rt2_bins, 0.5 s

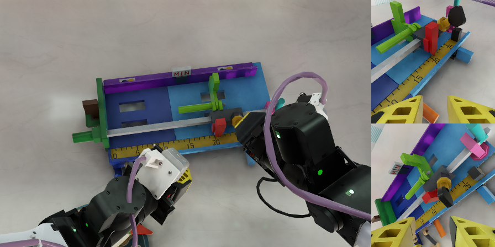R 293 -145 165, 67 27 -69, -38 -68 -63, 30. L 257 -22 93, 65 -64 -40, -70 -71 0, 22. Camera 3 2 859, 40 -5 -91, -3 -100 4

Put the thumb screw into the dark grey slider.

0 127 131 121 68 121 165 174 128 128 128 128 128 128 196
